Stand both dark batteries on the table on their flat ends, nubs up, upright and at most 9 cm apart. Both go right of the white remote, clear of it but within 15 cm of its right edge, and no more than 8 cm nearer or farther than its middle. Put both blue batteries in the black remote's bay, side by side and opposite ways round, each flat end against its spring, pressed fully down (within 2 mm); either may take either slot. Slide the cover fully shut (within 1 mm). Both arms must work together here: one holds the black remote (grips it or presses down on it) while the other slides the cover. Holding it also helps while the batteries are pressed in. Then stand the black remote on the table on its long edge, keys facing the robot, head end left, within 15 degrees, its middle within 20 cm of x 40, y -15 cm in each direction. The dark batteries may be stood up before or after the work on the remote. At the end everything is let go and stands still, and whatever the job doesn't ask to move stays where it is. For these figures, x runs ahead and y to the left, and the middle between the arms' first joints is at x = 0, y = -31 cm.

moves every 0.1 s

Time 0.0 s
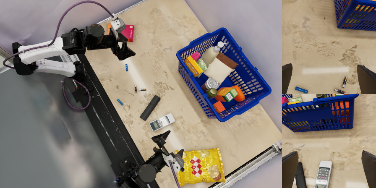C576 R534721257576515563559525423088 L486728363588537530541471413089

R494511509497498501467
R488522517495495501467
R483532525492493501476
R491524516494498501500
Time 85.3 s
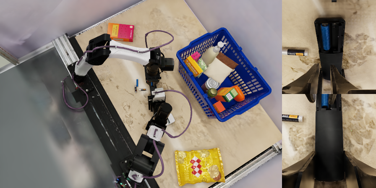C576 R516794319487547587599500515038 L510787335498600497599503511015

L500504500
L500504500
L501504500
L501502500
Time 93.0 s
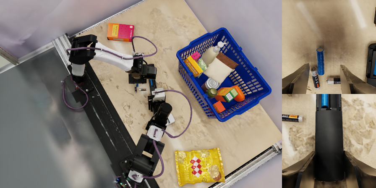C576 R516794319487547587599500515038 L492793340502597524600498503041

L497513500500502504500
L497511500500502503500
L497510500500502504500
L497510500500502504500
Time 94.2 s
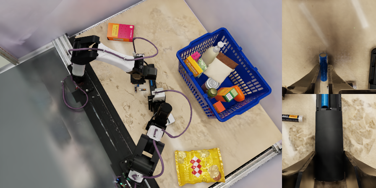C576 R516794319487547587599500515038 L492795340501597524600499502009

L497502500500500502491
L497502500500500502491
L497502500500500502491
L497502500
L497502500
L497502500
L497502500
L497502500
L497502500
L497502500
L497502500
L497491500
L497481500
L497471500
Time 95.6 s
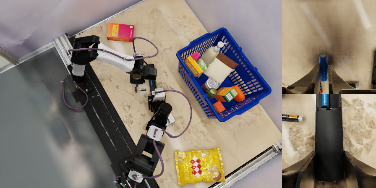C576 R516794319487547587599500515038 L490795340498597525600501502009

L501462500
L511455499497499498491
L518450499495497497491
L530458498490494497491
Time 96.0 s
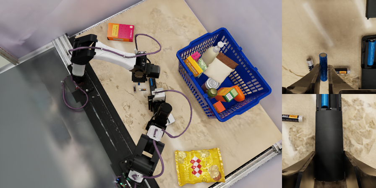C576 R516794319487547587599500515038 L493787340498597524600502501009

L537471497487492498491
L538486499484491501491
L524495499487493502491
L521498496488494500491
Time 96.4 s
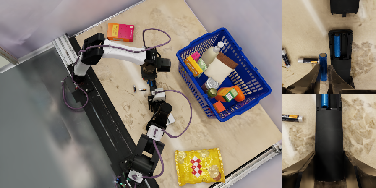C576 R516794319487547587599500515038 L505783340497599514600502508009

L519498495489495499491
L524498495489494497491
L524500498490494497491
L519498499492494497491
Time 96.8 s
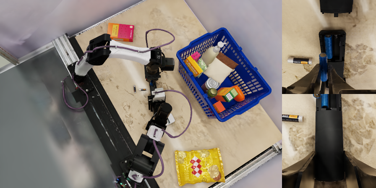C576 R516794319487547587599500515038 L509787339495600507599505511009

L516496499494495496491
L514496499495496495491
L512497499496496495491
L513498500496496494491
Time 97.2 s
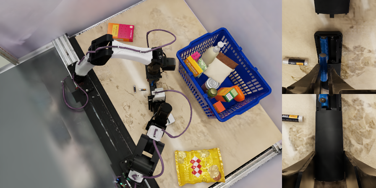C576 R516794319487547587599500515038 L511788339495600504599505511009

L512501501497496495491
L510504501497496496491
L508503501497496497491
L506501501497496497491
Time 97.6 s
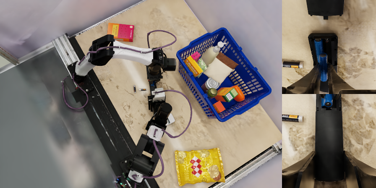C576 R516794319487547587599500515038 L512790339496600504599504511009

L505498501497496497491
L505496501497496497491
L505495501497496497491
L506495501497496497491
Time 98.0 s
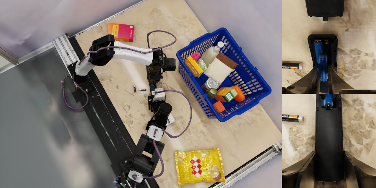C576 R516794319487547587599500515038 L512790339496600503599503512009

L505495502497496497491
L504495501498497497491
L502496500
L501495499
